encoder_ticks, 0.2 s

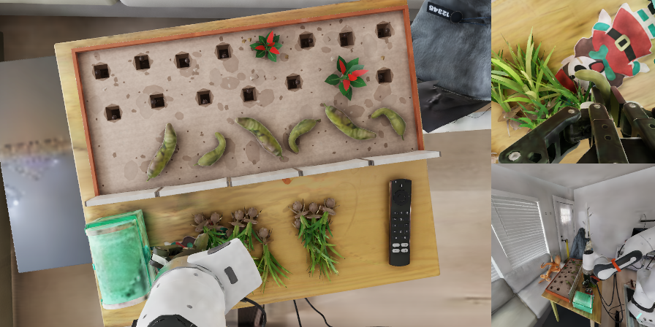R joints 3 -18 17 -144 5 127 33, 409 147 53, 0 0 -100, 28 96 0, 13. Camera 602 102 777, -6 -5 -100, 0 -100 5
2080,1846,2239,413,2105,3492,2420,13

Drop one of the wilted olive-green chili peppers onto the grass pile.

2080,1843,2238,413,2105,3488,2420,0
